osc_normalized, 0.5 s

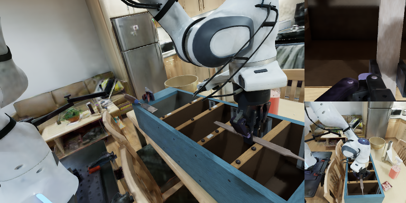R 517 -271 175, 1 -1 -100, 100 -7 1, 22. Camera 164 -440 483, 42 82 -39, 81 -53 -24

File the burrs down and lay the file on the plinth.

[-0.120, 0.332, 0.196, 0.008, -0.002, 0.006, 1.00]
